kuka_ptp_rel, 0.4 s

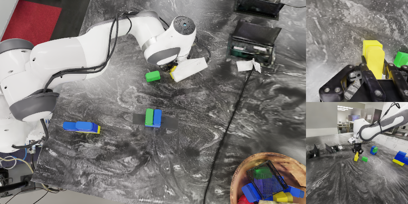R joints 0 24 11 -95 -5 118 -94, 656 117 36, -1 0 -100, -96 -27 1, 31. Camera 496 -231 961, 4 22 -97, 98 -20 0

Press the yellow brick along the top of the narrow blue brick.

PTP_REL {A1 -0.23, A2 -1.68, A3 0.03, A4 0.96, A5 0.49, A6 -2.52, A7 -0.05}
GRIP(13.1)
